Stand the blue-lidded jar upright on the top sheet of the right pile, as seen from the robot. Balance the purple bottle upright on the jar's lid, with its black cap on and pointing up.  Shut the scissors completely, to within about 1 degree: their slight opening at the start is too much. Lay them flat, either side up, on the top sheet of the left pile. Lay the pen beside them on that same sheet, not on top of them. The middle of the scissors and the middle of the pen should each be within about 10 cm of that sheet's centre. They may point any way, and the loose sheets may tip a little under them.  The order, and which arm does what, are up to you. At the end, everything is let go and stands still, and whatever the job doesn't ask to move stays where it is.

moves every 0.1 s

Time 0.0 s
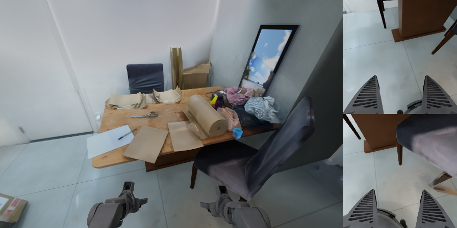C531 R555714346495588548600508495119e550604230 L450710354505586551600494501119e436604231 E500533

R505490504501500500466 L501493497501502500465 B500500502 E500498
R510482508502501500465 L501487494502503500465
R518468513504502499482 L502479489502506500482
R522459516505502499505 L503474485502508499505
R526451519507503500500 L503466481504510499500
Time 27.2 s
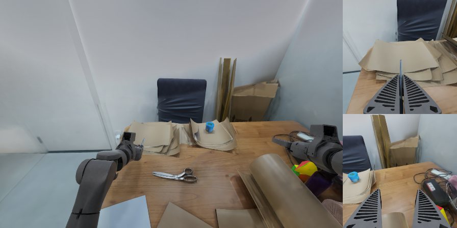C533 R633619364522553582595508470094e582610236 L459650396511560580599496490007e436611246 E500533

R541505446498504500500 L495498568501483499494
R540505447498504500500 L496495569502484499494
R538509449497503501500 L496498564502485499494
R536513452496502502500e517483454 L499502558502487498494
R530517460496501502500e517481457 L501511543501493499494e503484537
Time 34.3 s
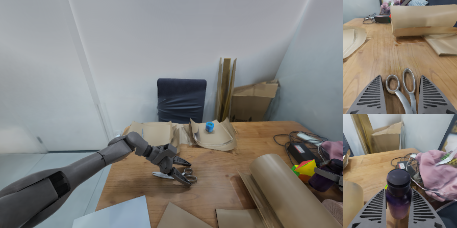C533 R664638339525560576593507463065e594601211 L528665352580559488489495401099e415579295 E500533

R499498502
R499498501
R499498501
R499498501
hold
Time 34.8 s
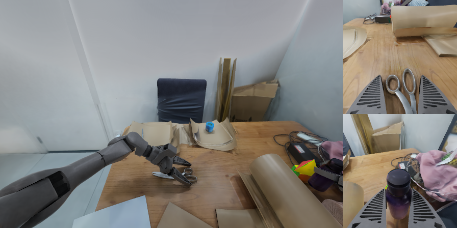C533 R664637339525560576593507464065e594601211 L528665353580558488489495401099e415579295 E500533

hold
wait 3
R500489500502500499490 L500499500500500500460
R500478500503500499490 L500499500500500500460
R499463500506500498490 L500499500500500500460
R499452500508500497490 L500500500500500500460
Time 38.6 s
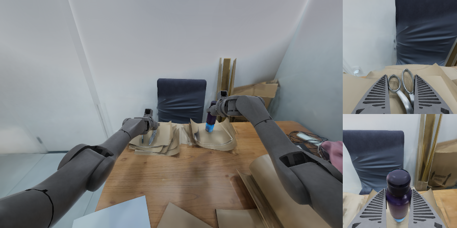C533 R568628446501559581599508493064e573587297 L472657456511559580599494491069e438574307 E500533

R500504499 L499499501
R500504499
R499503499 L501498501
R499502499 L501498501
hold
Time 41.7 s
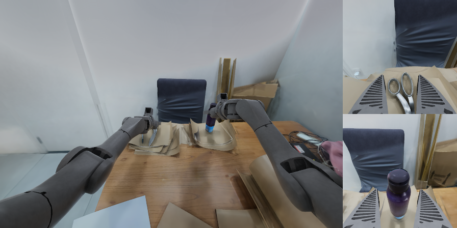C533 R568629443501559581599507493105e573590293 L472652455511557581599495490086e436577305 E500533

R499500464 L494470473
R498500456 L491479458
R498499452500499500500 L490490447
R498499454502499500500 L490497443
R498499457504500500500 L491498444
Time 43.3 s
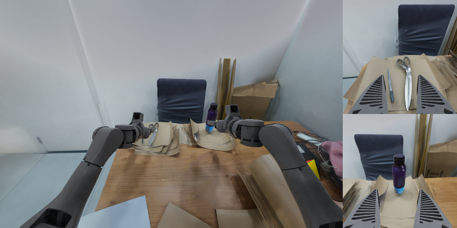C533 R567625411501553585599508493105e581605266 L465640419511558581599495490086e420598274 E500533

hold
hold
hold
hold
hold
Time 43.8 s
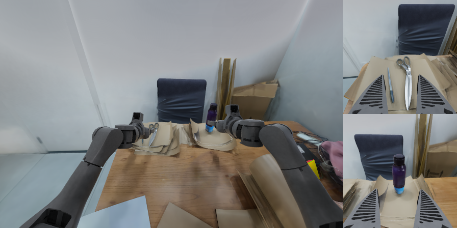C533 R567625411501553585599508493105e581605266 L465640419511558581599494490086e420598274 E500533

hold
hold
hold
hold
hold
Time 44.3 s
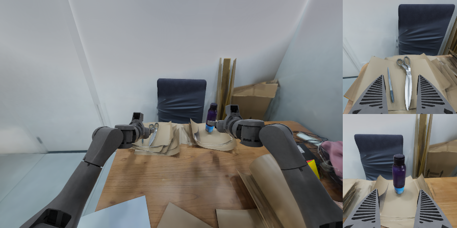C533 R567625411501553585599508494105e581605266 L465640419511558581599494490086e420598274 E500533

hold
hold
hold
hold
hold
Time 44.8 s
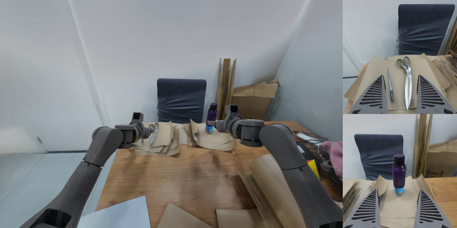C533 R567625411501553585599508494105e581605266 L465640419511558581599494490086e420598274 E500533

done
